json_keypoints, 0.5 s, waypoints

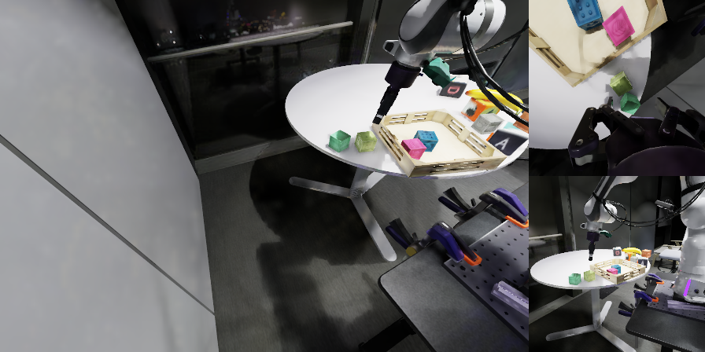R 551 -29 145, 10 13 -99, -55 83 5, 88. Camera 139 544 543, 65 -24 -72, -43 -90 -8
{"arm": {"points": [538.8, -44.8, 263.2, 581.2, -74.0, 142.1, 521.5, 15.8, 147.7]}}

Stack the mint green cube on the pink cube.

{"arm": {"points": [624.4, 37.9, 255.2, 636.5, -14.3, 135.0, 611.9, 90.8, 135.3]}}
